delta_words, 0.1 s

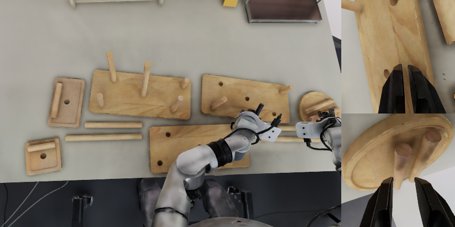R 612 657 190, 45 73 52, -34 -40 85, 22. L 371 676 200, 51 69 51, -22 68 -70, 4. Camera 704, 15 95 26, 99 -16 0

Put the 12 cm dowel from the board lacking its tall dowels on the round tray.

R left 28 up 16 away 4 ccw 1 tipleft 5 close 1 L left 4 up 34 away 10 tipnear 2 cw 1 tipright 4 open 40
